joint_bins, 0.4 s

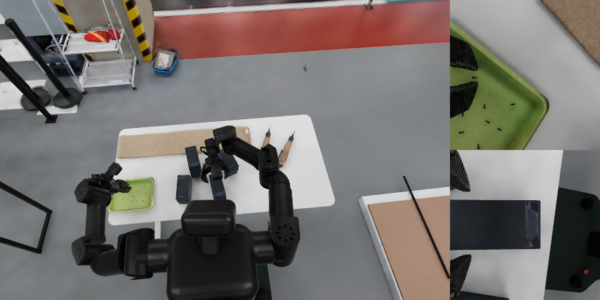R joints -79 -9 94 -52 7 -57 83, 414 -18 89, -24 -4 -97, -16 99 0, 83. L joints -10 46 1 -82 -13 29 -73, 446 461 26, 29 -34 -89, -77 -64 0, 17. Camera -157 -48 1408, 50 -2 -87, -6 -100 -2

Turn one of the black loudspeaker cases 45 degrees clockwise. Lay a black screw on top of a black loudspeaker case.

128 128 128 128 128 128 128 224 128 126 126 134 128 123 131 47
